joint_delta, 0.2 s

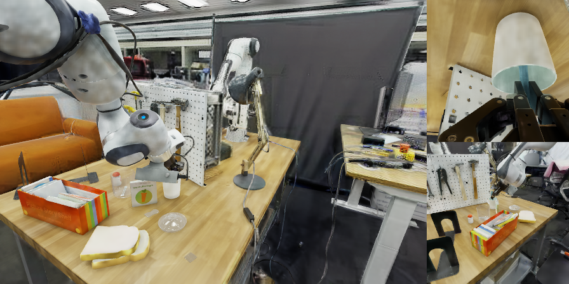R joints -28 53 34 -109 20 191 -58, 741 32 99, 58 25 -78, -39 92 1, 11. Camera 161 -475 481, 83 46 -31, 50 -87 4

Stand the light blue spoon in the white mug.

R502495496497501499501489
